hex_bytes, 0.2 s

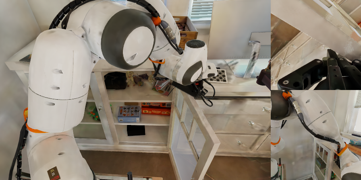R 280 602 640, 20 96 18, -65 0 76, 0. Camera 853, -4 64 76, 100 7 0

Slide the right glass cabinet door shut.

9078F17C47DD7DF79CFFF
